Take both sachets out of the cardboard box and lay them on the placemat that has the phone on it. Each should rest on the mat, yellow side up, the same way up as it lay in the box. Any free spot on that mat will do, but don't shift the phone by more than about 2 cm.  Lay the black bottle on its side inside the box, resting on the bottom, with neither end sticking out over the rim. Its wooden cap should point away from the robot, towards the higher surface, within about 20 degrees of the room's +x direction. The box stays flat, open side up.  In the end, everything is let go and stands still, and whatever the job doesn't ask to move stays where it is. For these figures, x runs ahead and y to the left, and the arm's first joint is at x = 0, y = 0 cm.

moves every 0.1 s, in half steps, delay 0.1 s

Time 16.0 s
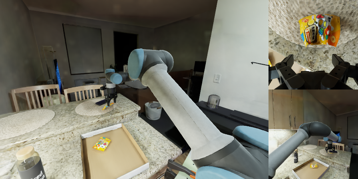C517 R452604466500600501544499590085

R489518351518576509500
R484528350522590510500
R482530350523594512500
R483538352524596511500
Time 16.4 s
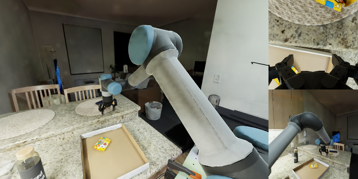C517 R450609439498599513581494558085

R485540352523596512500
R486548356522590510500
R487554357520584510500
R489566380517564507500
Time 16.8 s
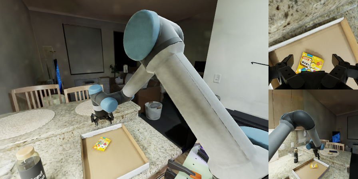C517 R448619412504596526600495502085

R491576398513548507500
R497566444506524505500
R500550473503512503500
R501524497
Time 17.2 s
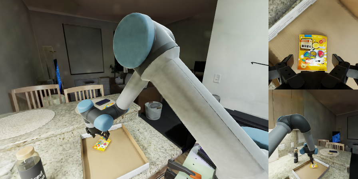C517 R446631397508595531597500475085

R501512497
hold
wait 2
R501510502
R502520506
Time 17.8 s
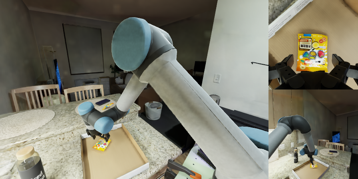C517 R446633397508595532597500474085

R502538512
R503546516
R501544516
R502534514
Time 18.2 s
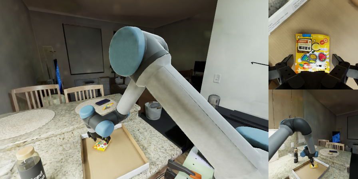C517 R447640399508595531597500474085

R501524510
R501522510
R500512506
R499504504
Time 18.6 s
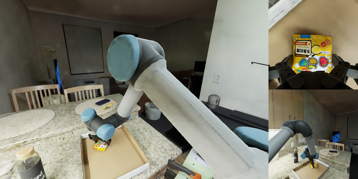C517 R447645400509595531597500474085

hold
hold
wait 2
R498498501500500500460
R498498501500500500460
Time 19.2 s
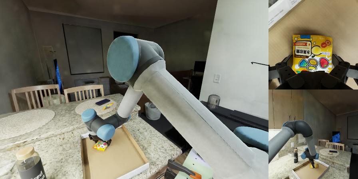C517 R447645400508595531597500474085

R498498501500500500460
R500500500500500500460
R500500500500500500460
R500500500500500500460
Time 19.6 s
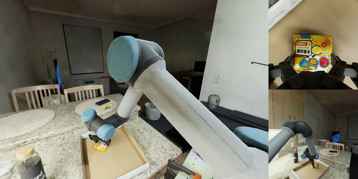C517 R447645401508595531597500474076

R500500500500500500460
hold
R500484500
R500470500
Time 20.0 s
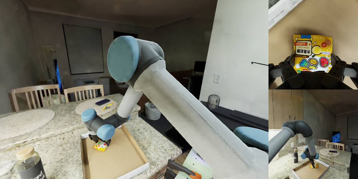C517 R447645401508595532597500474076

R499430503500494500490
R495400506500490500490
R486366523500474500490
R476356537500460500490
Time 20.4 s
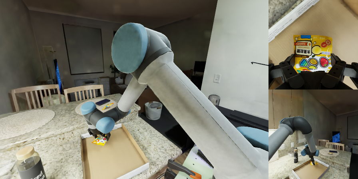C517 R446629402506595532598500480075

R458366568500442500490
R443382587500436500490
R429418615500428500490
R423442623500424500490
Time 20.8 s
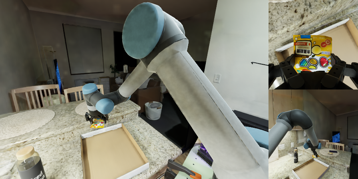C517 R439610414496595532599500513075

R418476633500422500490
R418496633500424500490
R417512635499430498490
R418518633499434498490
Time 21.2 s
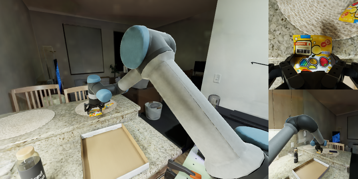C517 R422604440480594526579500562075

R421526628499446498490
R426532620500454500490
R445538591500474500490
R463544562499486498490
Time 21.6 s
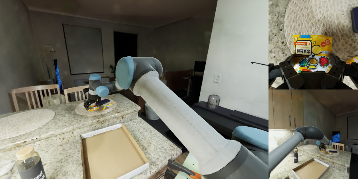C517 R409607460473594520559500581075

R485542526
R495538510
R504524499
R502516499
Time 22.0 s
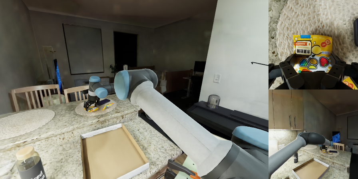C517 R406613466473595519556499583075

R502510499
R501508497
R501508497
R501508497
R500504500
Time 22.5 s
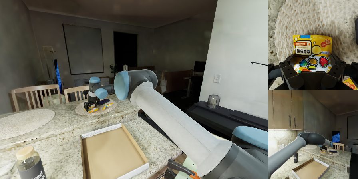C517 R406614466473595518556499583075

hold
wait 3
R500502500500500500514
R500500500500500500510
R500500500500500500510
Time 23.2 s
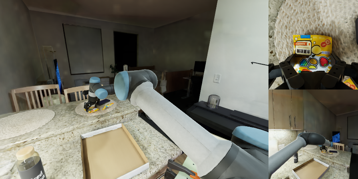C517 R406614466474595518556499583076

R500500500500500500507
hold
hold
hold
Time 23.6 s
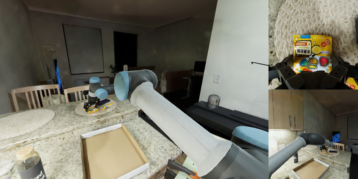C517 R406614466474595518556500583085

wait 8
R501486497
R503472497
R508448479
R511430461501500504500
R515430414503496510500
R515438382507494515500
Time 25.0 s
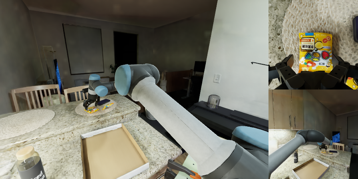C517 R408606459472594518555500583085

R517456354508492518500
R517462352511492522500
R515474348512490526500
R515476348513490527500
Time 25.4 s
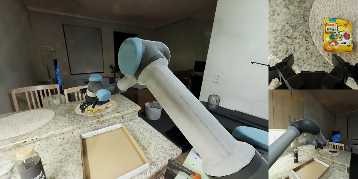C517 R411601436462590521552502586085

R515482348513488529500
R515486348514488531500
R513490347515486533500
R513490347515488533500
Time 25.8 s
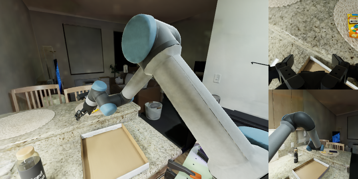C517 R415600406442578525544503590085

R515492347515486533500
R515494347515488533500
R513498347515486533500
R512502345514488531500
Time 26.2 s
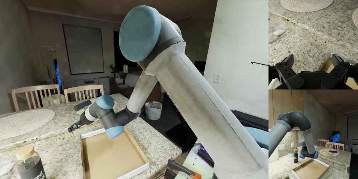C517 R417599378426561527536503593085

R512506345513488527500
R510508344510490526500
R504514346509490522500
R502516346508490520500
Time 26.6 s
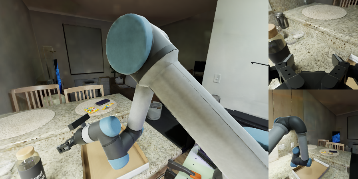C517 R419600354416547525530501596085

R492522362507492515500
R483526380506496511500
R475528426502498506500
R473524462
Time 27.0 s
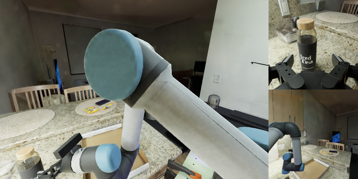C517 R417604331411538524526500597085

R483512493
R492504496
hold
hold
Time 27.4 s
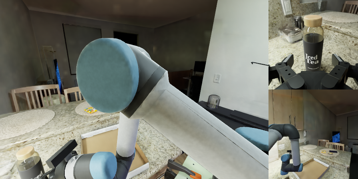C517 R414606328410538523525500597085

R488504502
R477508505
R446520515
R426530523
R414536525
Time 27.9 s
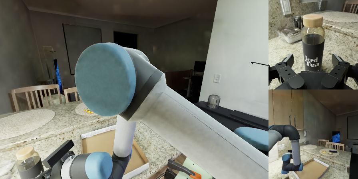C517 R406609330410537523525500597085

R421534521
R440526515
R454522512
R467516508
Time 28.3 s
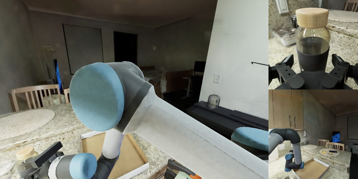C517 R395614333410537523525500597085

R469516508
R482510503
R492506500
hold
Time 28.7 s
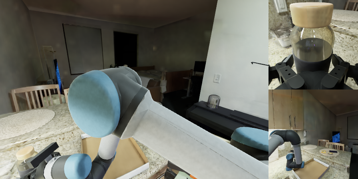C517 R390616335410537523525500597085

hold
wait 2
R500500500500500500460
R500500500500500500460
R500500500500500500460
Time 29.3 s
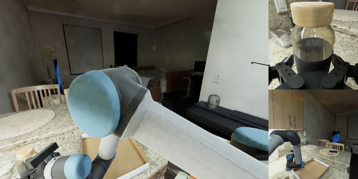C517 R390616334410538523525500597077

R500500500500500500460
R500500500500500500460
R500500500500500500460
R500500500500500500460
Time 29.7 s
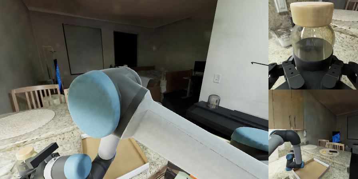C517 R390616334410538523525500597067

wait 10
R500488500
R500476500
R508442506496502495490
R517416514493504492490
R548408539483512480490
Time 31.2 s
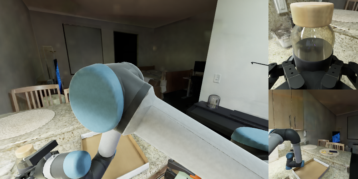C517 R392609335412541523526501597067

R573420559476516472490
R601450581465524456490
R609470587461526449490
R617496591454532441490
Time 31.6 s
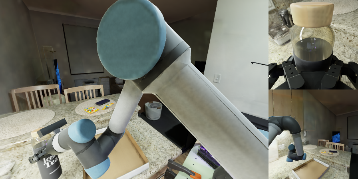C517 R405601345425562524537510592067

R619506591451534438490
R618520589448536435490
R616524589446536433490
R611532587448534435490
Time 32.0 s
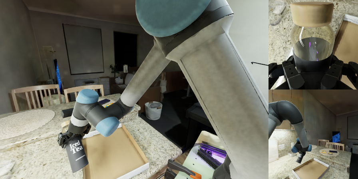C517 R427605361461592511561516577067

R609536585449534436490
R605550582455530443490
R602562579458530446490
R589584571465524454490
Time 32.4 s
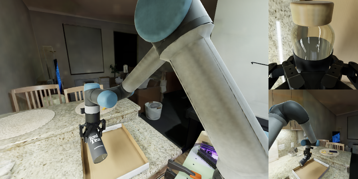C517 R449615377504598481582508557067

R578598561469520461490
R551600541483512478490
R531592526493506490490
R509564510
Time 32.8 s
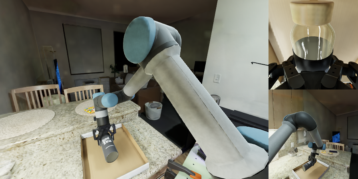C517 R459630385518593467587500548067

R504546505
R499526503
R499522503
R499510503
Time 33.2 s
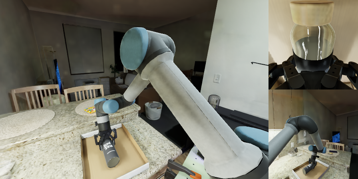C517 R460638385519593467588500548067

R499504503
hold
hold
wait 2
R501500502500500500518
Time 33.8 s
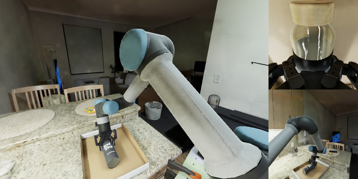C517 R460640386518593467588500548067

R500500500500500500518
R500500500500500500518
R500500500500500500514
R500486500
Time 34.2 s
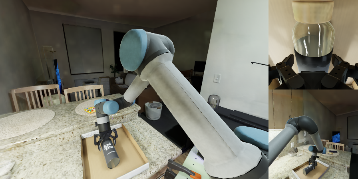C517 R460639386518593467588500548085

R500474500
R500438500
R500414500
R500392500
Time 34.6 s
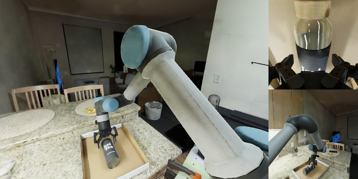C517 R460634386519593467588500548085

R498390501
R498414501
R499440503
R500474500
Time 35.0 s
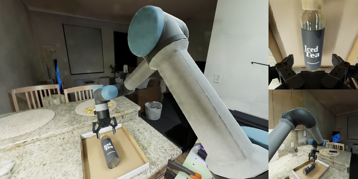C517 R460616386519593467588500548085

R500484500
R500494500
R500494500
R500496500
R500496500
hold
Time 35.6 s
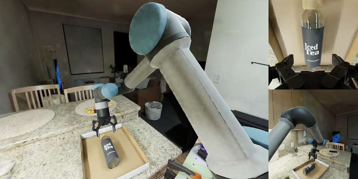C517 R460615386518593467588500548085

hold
hold
hold
hold
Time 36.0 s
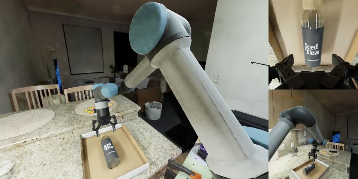C517 R460615386518593467588500548085

hold
hold
hold
hold
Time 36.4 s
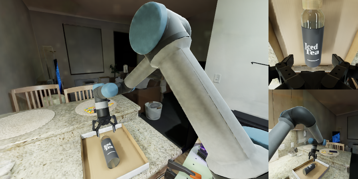C517 R460615386518593467588500548085

hold
hold
hold
hold
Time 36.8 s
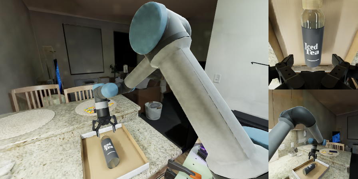C517 R460615386518593467588500548085

done
